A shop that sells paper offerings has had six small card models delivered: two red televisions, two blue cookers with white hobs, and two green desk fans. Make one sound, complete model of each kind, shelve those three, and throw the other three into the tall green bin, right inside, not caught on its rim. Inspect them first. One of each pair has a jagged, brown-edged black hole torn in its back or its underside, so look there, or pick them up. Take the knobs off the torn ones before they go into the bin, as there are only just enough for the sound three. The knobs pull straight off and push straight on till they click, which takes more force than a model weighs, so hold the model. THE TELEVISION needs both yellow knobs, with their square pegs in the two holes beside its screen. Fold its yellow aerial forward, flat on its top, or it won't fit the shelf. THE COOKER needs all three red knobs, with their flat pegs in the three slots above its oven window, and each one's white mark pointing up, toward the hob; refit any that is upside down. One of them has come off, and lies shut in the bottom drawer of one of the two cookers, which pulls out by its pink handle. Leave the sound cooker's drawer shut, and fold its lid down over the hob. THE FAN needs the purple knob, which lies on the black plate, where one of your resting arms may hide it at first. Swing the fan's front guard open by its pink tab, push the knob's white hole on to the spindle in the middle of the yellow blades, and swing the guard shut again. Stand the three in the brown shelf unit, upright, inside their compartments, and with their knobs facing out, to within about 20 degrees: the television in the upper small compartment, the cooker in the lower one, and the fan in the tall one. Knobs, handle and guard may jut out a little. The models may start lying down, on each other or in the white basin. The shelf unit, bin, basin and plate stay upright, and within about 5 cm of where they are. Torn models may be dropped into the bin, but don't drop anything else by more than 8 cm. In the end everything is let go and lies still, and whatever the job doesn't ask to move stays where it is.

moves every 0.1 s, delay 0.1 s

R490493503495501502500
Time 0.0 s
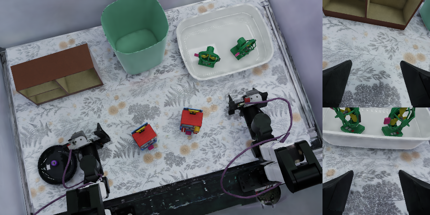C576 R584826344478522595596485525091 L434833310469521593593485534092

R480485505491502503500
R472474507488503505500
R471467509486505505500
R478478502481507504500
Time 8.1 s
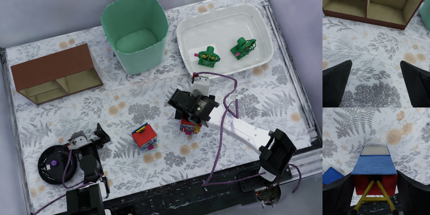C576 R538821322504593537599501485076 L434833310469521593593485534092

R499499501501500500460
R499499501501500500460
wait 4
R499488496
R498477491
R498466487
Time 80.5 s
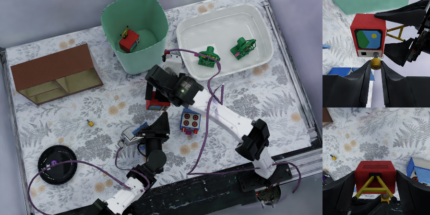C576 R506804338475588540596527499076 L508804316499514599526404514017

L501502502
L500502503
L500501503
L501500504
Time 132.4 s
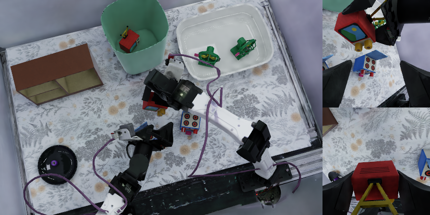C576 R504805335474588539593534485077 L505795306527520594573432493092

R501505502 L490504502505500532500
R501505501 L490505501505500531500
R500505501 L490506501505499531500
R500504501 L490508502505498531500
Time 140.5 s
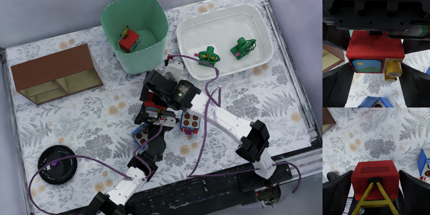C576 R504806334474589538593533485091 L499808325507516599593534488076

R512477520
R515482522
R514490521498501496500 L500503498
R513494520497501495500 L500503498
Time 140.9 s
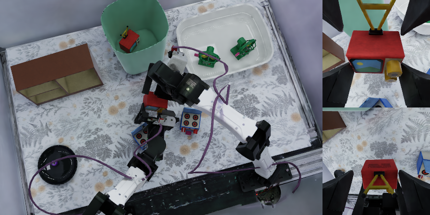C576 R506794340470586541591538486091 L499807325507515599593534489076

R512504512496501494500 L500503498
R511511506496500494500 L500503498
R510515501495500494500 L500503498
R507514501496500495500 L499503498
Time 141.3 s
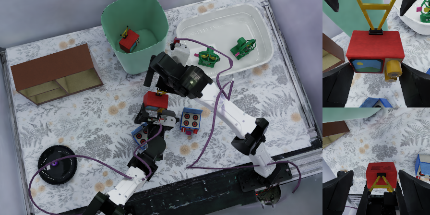C576 R507791343471586541592538486091 L499807325507515599593534488076

R506514502497501495500 L499503498
R505513504498501496500 L499503498
R504511505498501497500 L499503498
R503509505499501497500 L500503498
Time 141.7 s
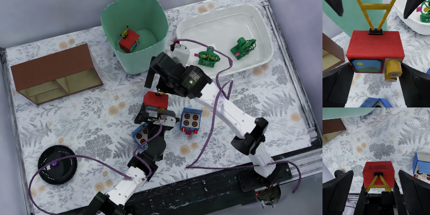C576 R508793343473588539593535486091 L499807325507515599593534488076

R502506503 L500502498
L500501499
R499496500
R499494500
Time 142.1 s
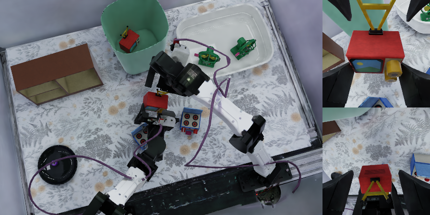C576 R509796343475590537593532484091 L499808325507515599593534488076

R499495500
R500497500
R500497500
R499497500
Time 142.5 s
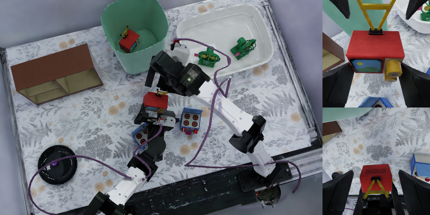C576 R509796344475589538593533484091 L499808325507516599593534488076

R499497499
R499498499
hold
L498497496504503502490
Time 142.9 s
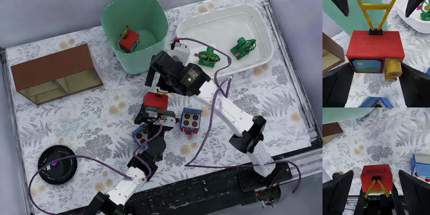C576 R509795344475589539593533485091 L499808325507516599593534488076

L497495493507505504490
L500487481511507504490
L506473473514508503490
L508467478514506500490
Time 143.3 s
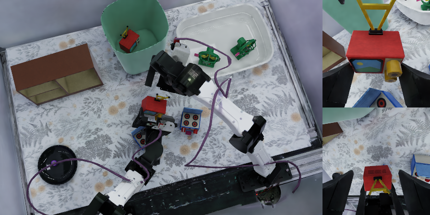C576 R509795344475589539593533485091 L497811319510515598590541484076

L516465475516507501490
L518472474516507503490
R506499495495499503500 L519497485512507507490
R512499490490497506500 L519512500509506509490
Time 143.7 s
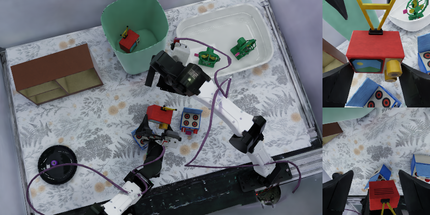C576 R509795344475589538593533484091 L503805312521505598587544479076

R512496488489495509500 L515514514508503507490
R515487487487494514500 L508511514506501505490
R516481486486493518500 L505496509506500501490
R515482481485492519500 L502482507507500496490
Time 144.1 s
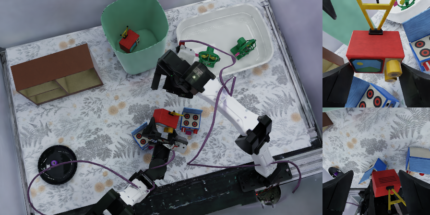C576 R514799340472592526593533482091 L507813312524506597581554476076

R512485480485491518500 L501483506506500496490
R506487481487492517500 L501486506505500496490
R501489482489492515500 L501487506505499497490
R500490484491493513500 L501488506504499497490
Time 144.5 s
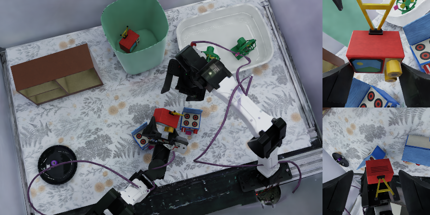C576 R520798335461591512589541481091 L507811312525503597581554478076

R499489487493494512500 L501492505503499498490
R500488489494496512500 L501496504
R500488490495496511500 L500500503
R501488490495497510500 L500503501
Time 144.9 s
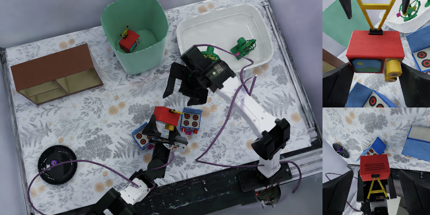C576 R521798330454589503587546480091 L508808313524498597583552480076

R500488491495497510500 L500504501
R499489493496497509460 L500503500
R499489496498498507460 L500503500
R498490498499498506460 L500503500
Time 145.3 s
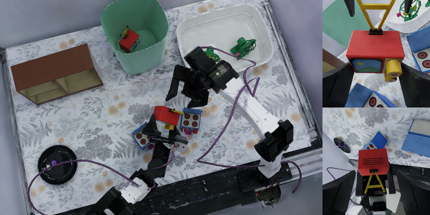C576 R522798328451587499585548480054 L508808314524498597583552480076

R498490499500498506460 L500502499
R498490499500499506460 L500502499
R498490499500499506473
R498491499500499505494
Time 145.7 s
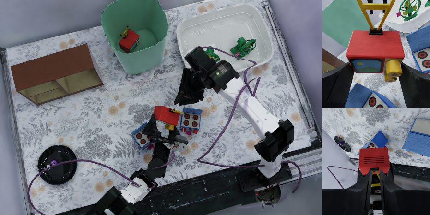C576 R521797328449586499585549480012 L508809314524498597583552480076

R498494500500499503500
R499498500
hold
hold
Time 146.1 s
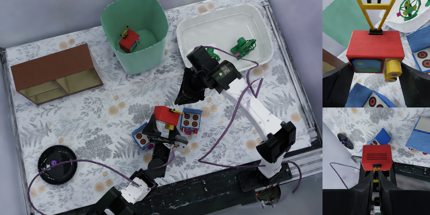C576 R521795327446584498583553481009 L508809314524499597583552480076

hold
R500501502
R500501502
hold
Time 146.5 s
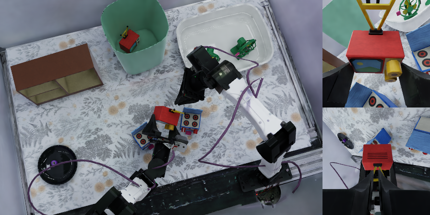C576 R521795327446584498583553481009 L508809314524499597583553480076

hold
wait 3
R500502501
R500503500
R500504500
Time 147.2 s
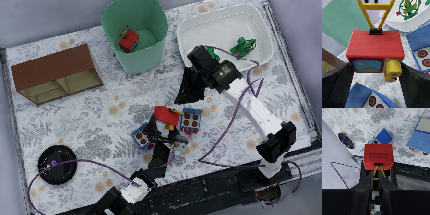C576 R521794328446584499583553482009 L508809314524499597583553480076

R500504500
R500504500
R500503500
hold
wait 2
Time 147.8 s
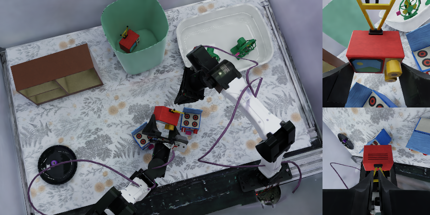C576 R521795328446584498583553481009 L508809314524499597583553480076

hold
R500501494
R500502490
R499502486500501501500
R499503482
R497497479501501503500
R494490477503501504500
R492489478504501505500
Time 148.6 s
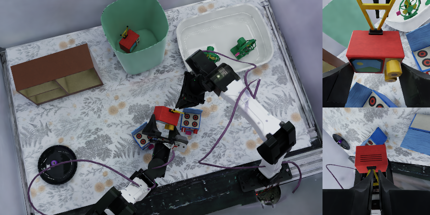C576 R522799324449586496584549480009 L508809314524499597583553480076

R491492479503501504500
R489498481502501504500
R488502482502501503500
R487506485501502503500
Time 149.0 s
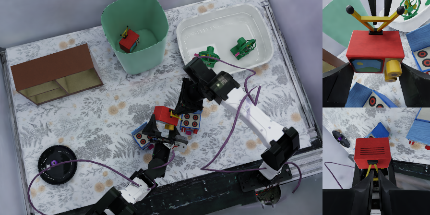C576 R519799319448585497584551481009 L508809314524499597583553480076

R487507488502502503500
R488504493502502504500
R490503496503502504500
R490502497502501504500
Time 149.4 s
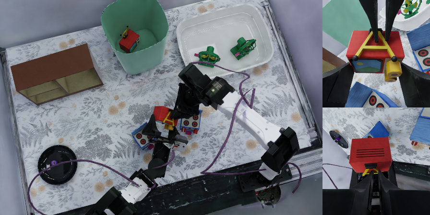C576 R517803316449586497584550480009 L507810314523500597582553480076

R489503498502501504500 L501497500
R490502498502501504500 L502496501
R490501498502501504500 L503496500
R491501498502500504500 L504495500502502498490
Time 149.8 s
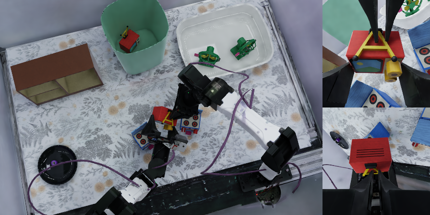C576 R517804316448586497584550480009 L507810314522501597582554481076

R491500498502500504500 L504495501502502498490
R491500498502500504500 L503495501502502498490
R491500498502500504500 L503495501502502498490
R496493496502500503500 L504494501502502498490
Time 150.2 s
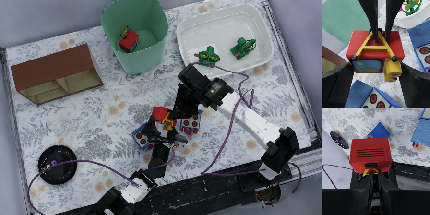C576 R516804316448585497584551480009 L506811314522501598582554481076

R501485495502500503500 L505493501502502498490
R505478493 L505493501502502498490
R509473492 L505494501502502498490
R512469490 L503497501
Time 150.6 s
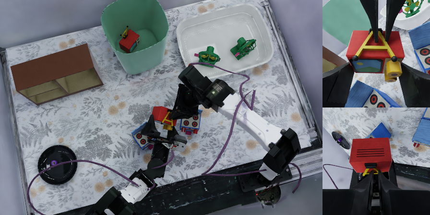C576 R517802316447585500583552481009 L507809314524499597583553481076

R513466490
R511471491 L498504501498498502490
R509476492 L496508501497497503490
R507482492 L493511500496496503490
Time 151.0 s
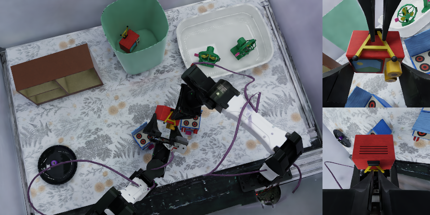C576 R518798315447585500583552481009 L509806314527495596583551479076

R506485493 L492512500496496503490
R505485494 L493511500496496503490
R505485495 L494510500496497503490
R504485496 L495508500497497502490
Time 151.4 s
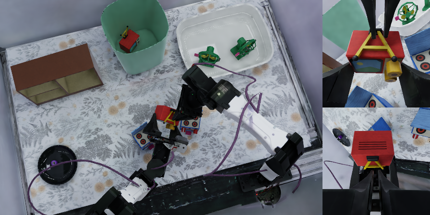C576 R519796314447585499583552480009 L508808314526498597583552479076

R503489498 L497505500
R502495499
R502501501
R501504502
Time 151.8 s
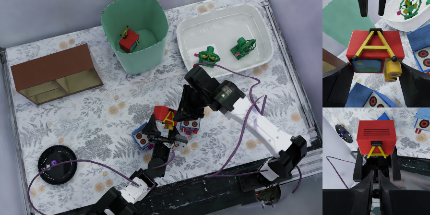C576 R519793313445583499582554481009 L507809314524499597582553480076

R501504503
R500504502
R500504502
R499503501
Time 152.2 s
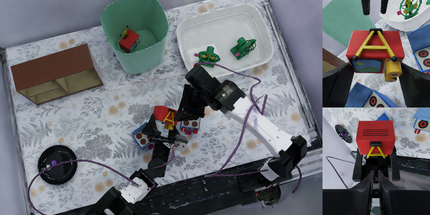C576 R520793313445584499582554481008 L507809314524499597583553480076

R499503501
R499503501
R499503501
R499503501
R499503501
R499503501
R499503501
R500503501
R499503501
R499503501
R500502501
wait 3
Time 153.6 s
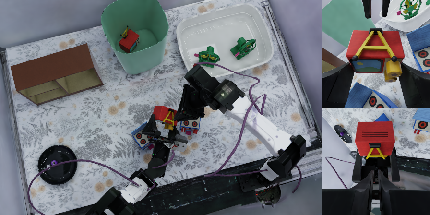C576 R519793313445584499582553481008 L507809314524499597583552480076

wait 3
L483487503502500499490
L467474507503499498490
L450463509505498496490
L438460508505496495490
L443475504501497496490
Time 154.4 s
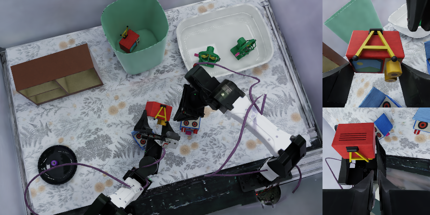C576 R519793313445584499582554481008 L495796318518489598587548489076

L452494502497499498490
L459507502494500499490
L459516501493499498490
L458517500493498496490
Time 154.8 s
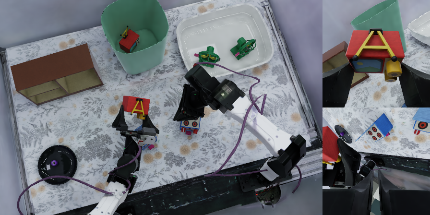C576 R519793313445584499582554481008 L481790320513486598590544495076

L457516499493497495490
L456516498494496494490
L456517498494496493490
L457521497494496492490
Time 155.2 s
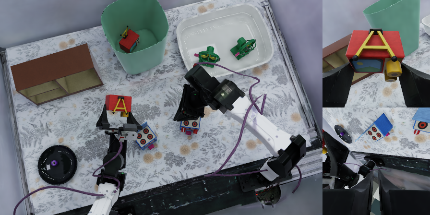C576 R520793313445584499582553481008 L464792322504488599592538501076

L457522497494496491490
L458522496494496491490
L458523497494496491490
L458525497494495491490
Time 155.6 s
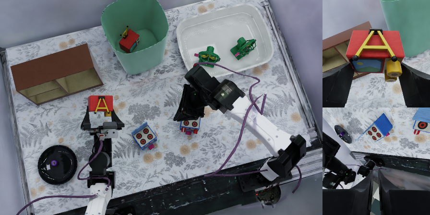C576 R520793313445584499582553481008 L449794322495490599595530508076

L458526497493495490490
L459523496495495490490
L458518496496495490490
L458516497497495490490
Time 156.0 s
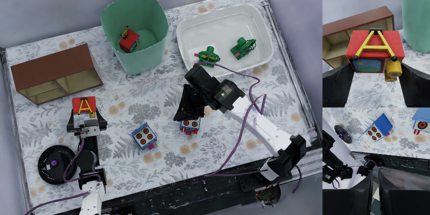C576 R520793313445584499582553481008 L435801321485497599596522515076

L458513498498495491490
L457509499499495491490
L457504500501495492490
L456502500501495492490
